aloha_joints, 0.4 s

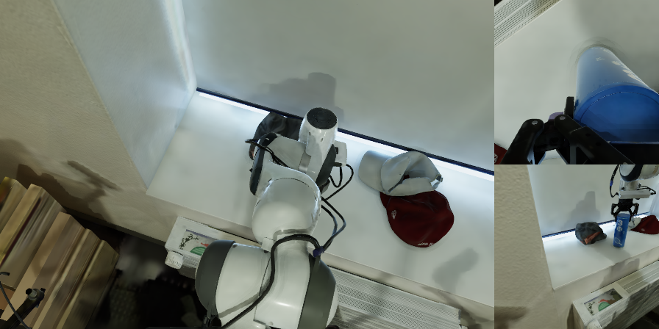R joints -4 18 -14 -117 4 134 30, 565 -182 169, -2 -1 -100, 78 63 -2, 77. Camera 49 4 1311, 45 -1 -89, 0 -100 1
[-0.077, 0.307, -0.236, -2.036, 0.071, 2.336, 0.530, 0.88]

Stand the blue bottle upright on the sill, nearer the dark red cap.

[-0.081, 0.321, -0.239, -2.024, 0.091, 2.348, 0.491, 0.42]
